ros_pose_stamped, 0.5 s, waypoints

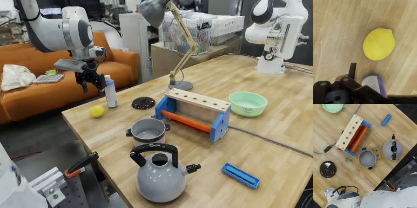R 297 437 105, 0 2 -100, -51 86 2, 87. Camera 160 -338 448, 44 75 -48, 85 -53 -5
pose: {position: {x: 0.2972, y: 0.4369, z: 0.1051}, orientation: {x: -0.266, y: 0.964, z: 0.011, w: 0.002}}
gripper: {position: 0.0873}

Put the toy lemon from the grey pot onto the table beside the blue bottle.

pose: {position: {x: 0.2904, y: 0.4238, z: 0.1386}, orientation: {x: -0.267, y: 0.964, z: -0.001, w: -0.003}}
gripper: {position: 0.0875}
